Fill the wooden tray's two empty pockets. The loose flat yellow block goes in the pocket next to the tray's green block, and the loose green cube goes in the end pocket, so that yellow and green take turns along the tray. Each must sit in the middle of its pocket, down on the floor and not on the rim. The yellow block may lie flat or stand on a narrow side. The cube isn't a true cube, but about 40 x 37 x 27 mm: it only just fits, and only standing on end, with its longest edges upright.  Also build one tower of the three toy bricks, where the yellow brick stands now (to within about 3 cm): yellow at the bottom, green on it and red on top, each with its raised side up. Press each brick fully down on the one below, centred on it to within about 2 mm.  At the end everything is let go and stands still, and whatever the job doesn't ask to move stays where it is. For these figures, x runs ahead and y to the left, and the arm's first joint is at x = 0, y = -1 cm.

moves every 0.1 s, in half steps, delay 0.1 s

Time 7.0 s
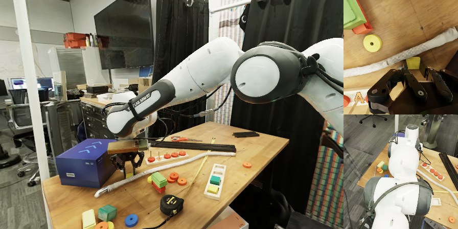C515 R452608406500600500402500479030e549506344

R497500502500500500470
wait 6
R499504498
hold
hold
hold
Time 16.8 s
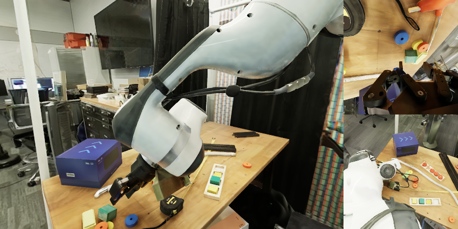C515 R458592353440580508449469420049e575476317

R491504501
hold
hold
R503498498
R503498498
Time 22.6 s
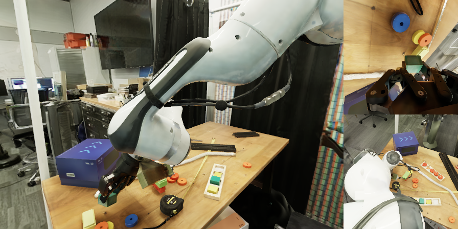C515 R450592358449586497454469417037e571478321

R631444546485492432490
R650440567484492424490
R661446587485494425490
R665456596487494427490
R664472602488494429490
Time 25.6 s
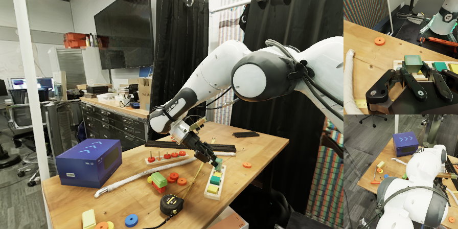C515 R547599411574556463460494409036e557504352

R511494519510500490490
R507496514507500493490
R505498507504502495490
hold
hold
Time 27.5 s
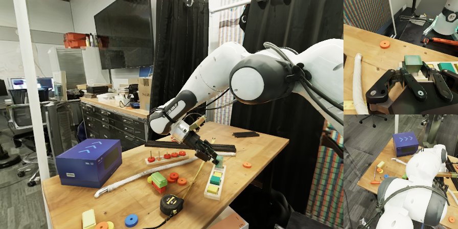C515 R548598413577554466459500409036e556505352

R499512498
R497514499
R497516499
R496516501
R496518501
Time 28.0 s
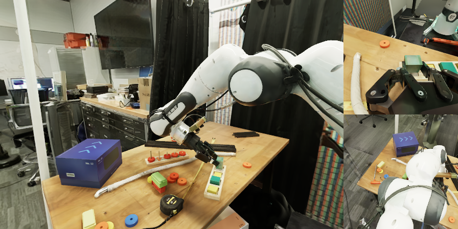C515 R549600413577553465459499409036e556506352

R496520501
R494518502502500506490
R494516502502500506490
R492514503503500508490
R494512502503500508490
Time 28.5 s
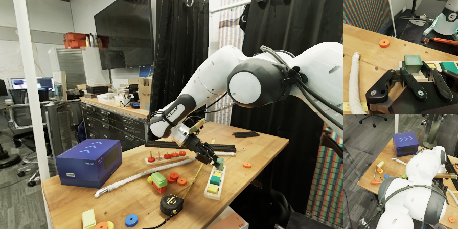C515 R549601413577553465459499409036e555507353

R494512502502500506490
R494510502502500506490
R496510501
R496508498
R499504496
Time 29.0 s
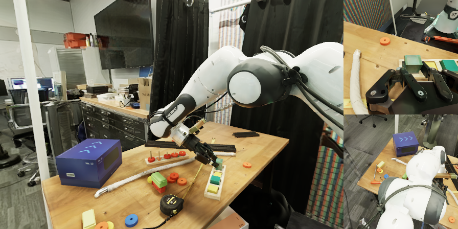C515 R548602414576555466460500408036e555507353

R502502496
R504502495
R504500495
R504500495
R502498496
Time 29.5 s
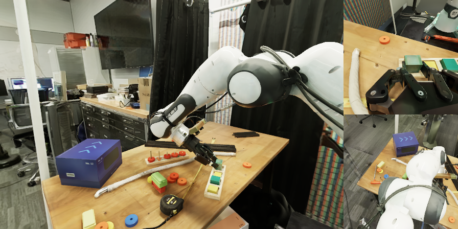C515 R548603414576555466460499409036e555507353

R501496497
R499496498
R499496498
hold
hold
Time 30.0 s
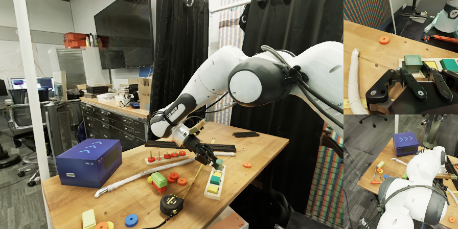C515 R548602413576555466460499409036e556506353

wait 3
R500504500
R500506500
R500508500
R501508502
R499506503500500500514
R499504503500500500512
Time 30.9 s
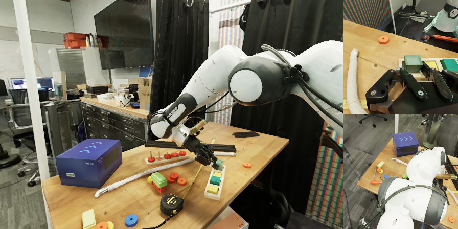C515 R548603413576555466459499409036e556506353

R499504503500500500512
R499504503500500500507
R499504503
R499504503
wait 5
R491492504
R484480508
R460452508509504506500
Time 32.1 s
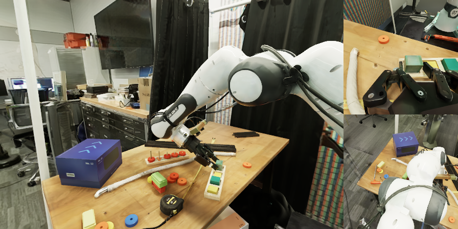C515 R548603413576556466460499409049e556505352

R440424507515508512500
R407404484530516526500
R383390459541522540500
R363400434549526547500
R358416413548528549500
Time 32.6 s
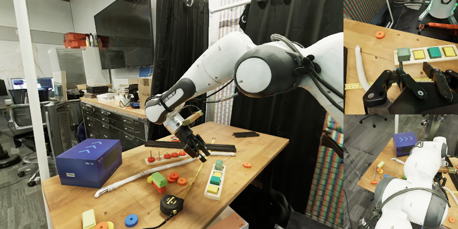C515 R530591413561574472450508414049e559498347

R363440398545528549500
R365462391541530547500
R370482390539534551500
R371494392537536555500
R390510403534536554500
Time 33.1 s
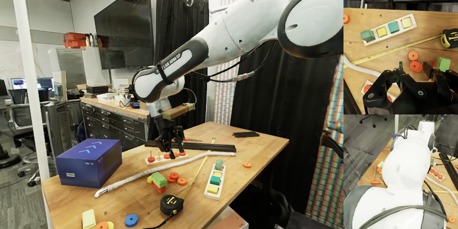C515 R498584397526596488429511430049e569483332

R410520414530534552500
R449524436519524538500
R478522454512516525500
R502512474505508514500
R509502484503502508500
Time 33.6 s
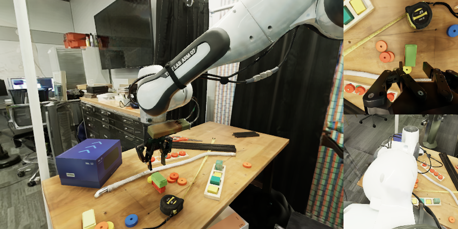C515 R484588387502600500417501444049e575477325

R509496489
R509494492
R509494492
R507494493
R506494491
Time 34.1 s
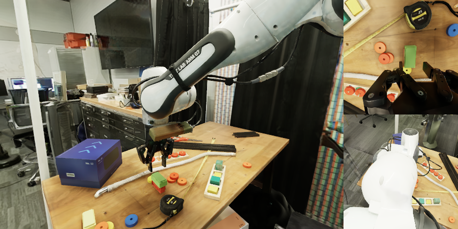C515 R484588386500600500417500445049e577476324

R504496495
R503498498
hold
hold
hold
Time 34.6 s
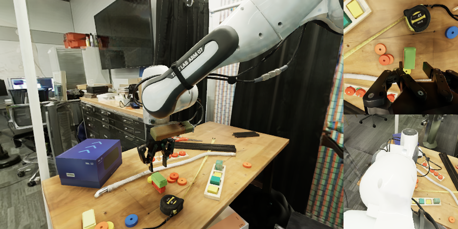C515 R485588385500600500417500444049e578475323

hold
hold
hold
hold
hold
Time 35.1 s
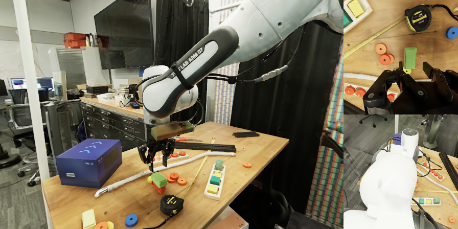C515 R485588385500600500418500443049e578476323

hold
R498510501
R498520501
R498536501
R498548501
R498550501
R498548501
R496542501
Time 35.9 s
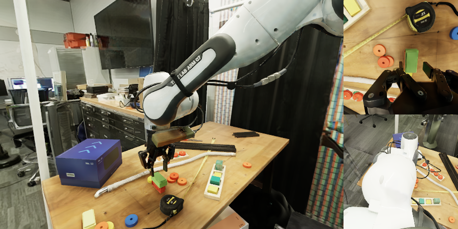C515 R485594385500600500418500443049e576476324

R496540501
R496532501
R496528501
R497518499
R497512499
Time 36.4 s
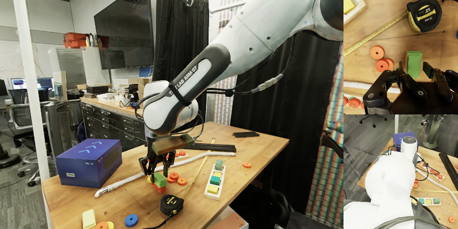C515 R485599385500600500418500443049e574478325

R497506499
R497506499
R497506499
R497506499
R497504499
R497502499
hold
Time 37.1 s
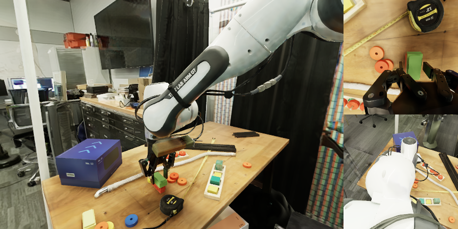C515 R485600385500600500418500443049e573478325

hold
hold
hold
hold
hold
R499498503500500500460
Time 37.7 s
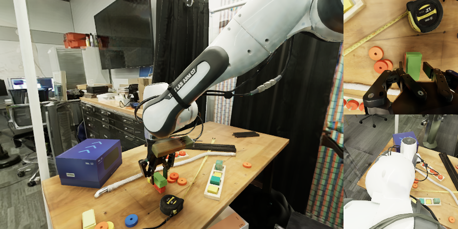C515 R485600385500600500418500443049e573478325

R499498503500500500460
R499498503500500500460
R498498501500500500463
R498500501499500498468
R500500500499498498468
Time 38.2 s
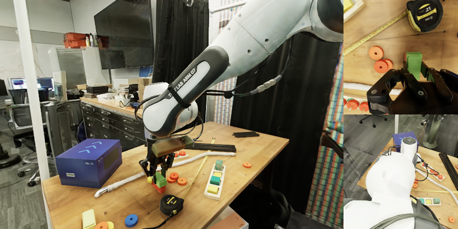C515 R485600385500600500418500443032e573478325

R500500500499500498468
hold
hold
hold
hold
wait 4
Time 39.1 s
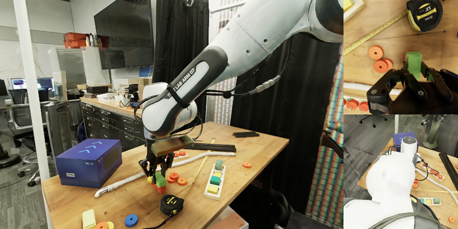C515 R485600385500600500418500443032e573478326

hold
R495492496
R491484494
R464468472
R437458451500504500490
R402458424500508500490
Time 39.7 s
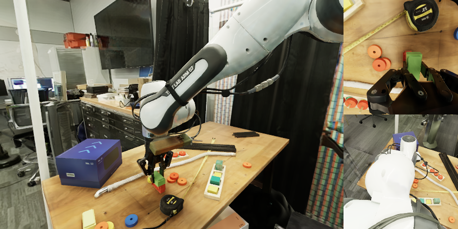C515 R481597383500600499418500443032e571479325

R378464406500510500490
R364480399502510499490
R360494401501510497490
R358506405502510496490
R357512411502510496490
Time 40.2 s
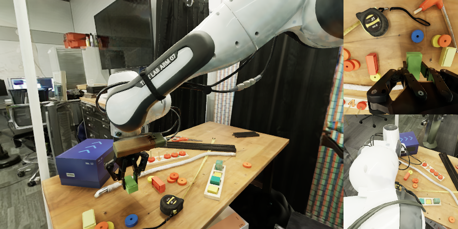C515 R458591363499600497416498445032e564483322

R367522421502510496490
R378532431503510498490
R411540454505510497490
R437546475505508497490
R464540493505506497490
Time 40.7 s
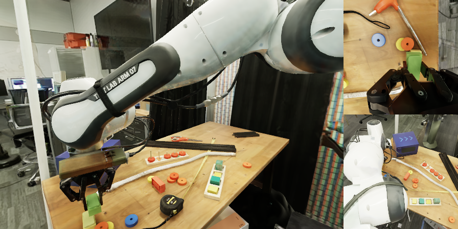C515 R439596349500600496415498448032e551492321

R481530501506506498490
R491518504504506499490
R495510503504504499490
R495504503506504501490
R495502503506504501490
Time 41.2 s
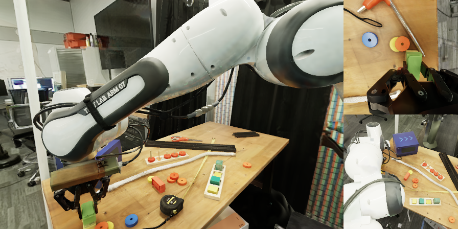C515 R437600349501600496414499449032e547496321

R495502503506504501490
R495502503506504501490
R497504502504504499490
R497504502
R497504502
R497502502
R498500504
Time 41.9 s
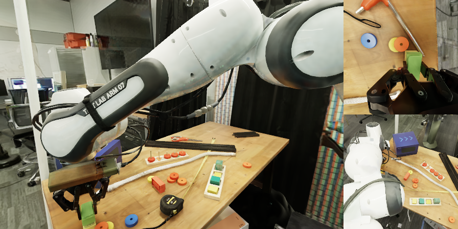C515 R437600348501600497413499450032e547496321

R499500506
R499500506
R501500504
hold
hold
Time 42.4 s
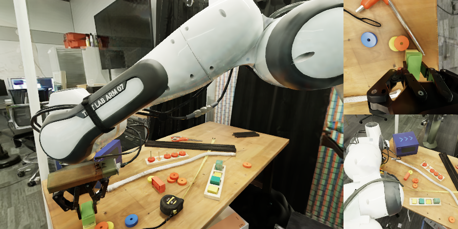C515 R437600349501600498413500450032e547496320

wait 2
R497504499
R496508501
R496510501
R496510501
R498510501
R498510501
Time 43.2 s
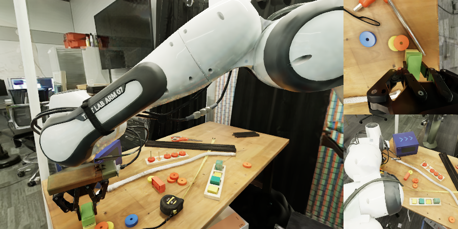C515 R436602349501600498413500450032e546497320

R498510501
R498510501
R500512500
R500516500
R500522500
R502528499
R502526499
R502526499
R502526499
R502524499
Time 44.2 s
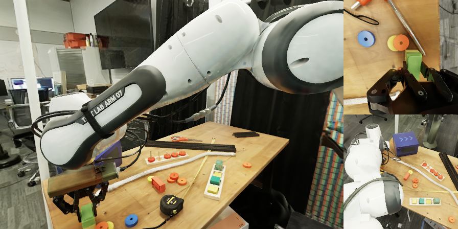C515 R436603349501600498413500450032e546497320

R504520499
R504520499
R504520499
R504520499
R504520499
R504520499
R504520499
R504520499
R504520499
R504520499
R504510499
R504500499
R504500499499500498514
R504500499499500498511
R504500499499500498511
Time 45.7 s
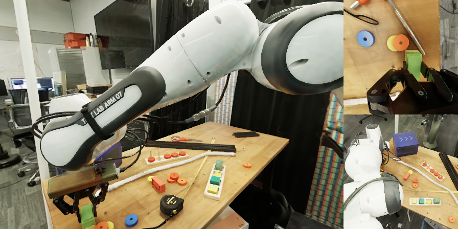C515 R436603349501600498413500450038e546498320

R504498499499500498505
R502496499
R502494499
R502494499
R502494499
R502494499
R504496499
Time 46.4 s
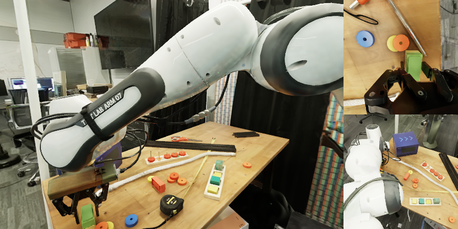C515 R436604349501600498413500450043e545498320

R504496499
R506486498
R504474499
R514452507493516507500
R525434515487530513500
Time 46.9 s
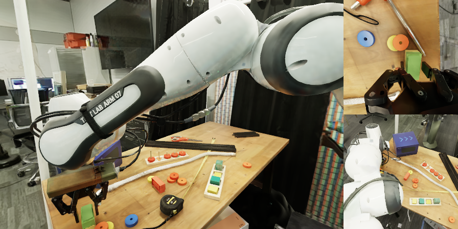C515 R435601350501600499413500451043e548496321

R558432535474556525539
R588436551462576533539
R623450574453588537536
R649460585449590535527
R663472587448586530518
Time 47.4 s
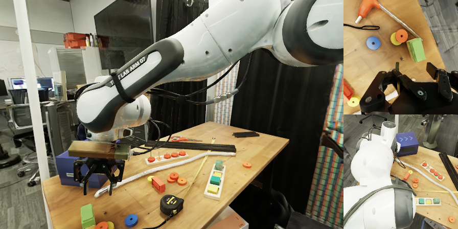C515 R446590362479596480403478495072e560486325

R664478584448580526510
R660488582444574524500
R653496582443572522500
R648510578431572520500
R639520577422572517500
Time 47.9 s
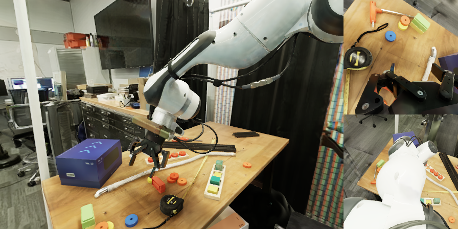C515 R474589382453580463418476552082e576478331

R613536563425562515500
R588550554431554513500
R547552533452536508500
R518550516469522504500
R499532506484512501500
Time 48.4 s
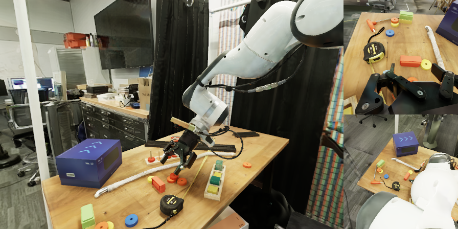C515 R492596392435559453440498580082e580480339

R489514502492508503500
R489502505497506502500
R490498507
R492498506
R492500506
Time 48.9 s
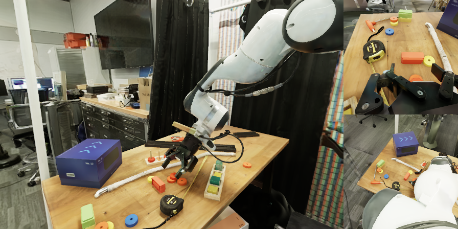C515 R492598392434558452441500581082e579482341

R493500505
R495502503
R497504502
R498504501
hold
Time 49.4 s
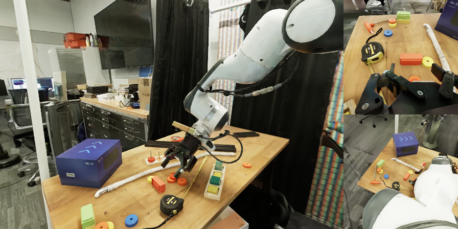C515 R491598392433557453442500582082e579482341

hold
hold
hold
hold
hold
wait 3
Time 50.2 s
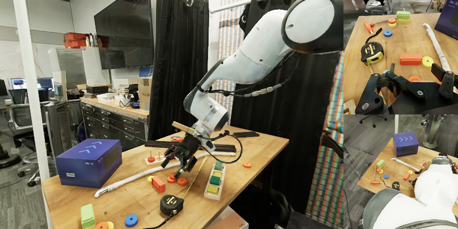C515 R491598392433557453443501582082e578482342

hold
R494506495
R486512490
R477520484
R471526479
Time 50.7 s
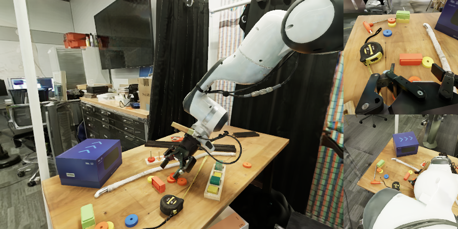C515 R490599391433557453443501582082e578482342

R471526479
R472526480
R474522484
R474522484
R478518486
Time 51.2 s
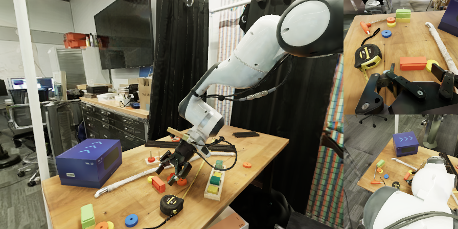C515 R485603388433557453444502582082e575484343

R480516489
R488510493504496502500
R491506497504496502500
R494504499504496502500
R496504498504496502500
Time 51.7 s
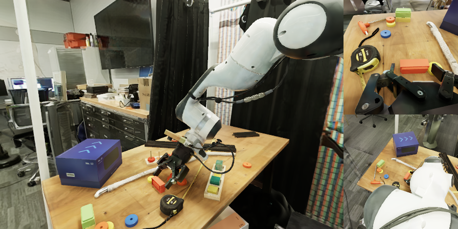C515 R483604387433557452443502582082e574485343

R498504497504496502500
R498504497504496502500
R498502497
hold
hold
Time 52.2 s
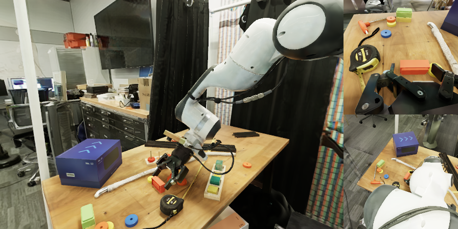C515 R482605386434557452442501581082e574485343

hold
hold
hold
hold
hold
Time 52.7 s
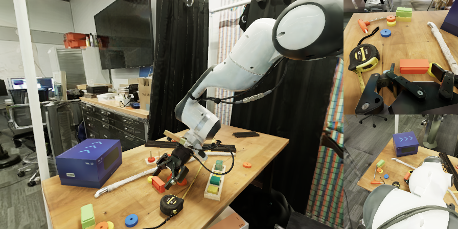C515 R483605386433558453442500581082e573485343

hold
R499500498500500500460
R499500498500500500460
R502500499500500500460
R502500499500500500460
R502500499500500500460
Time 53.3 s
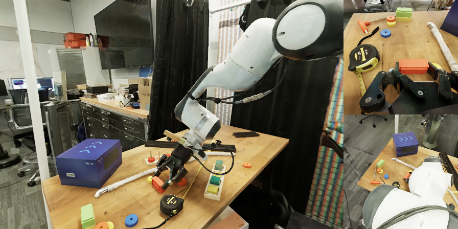C515 R483605386433557452442500581064e573485343

R502500499500500500460
R502500499500500500460
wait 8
R502492499
R502484499
R498464497517488503490
R493442493532478505490
R484432484559456508490
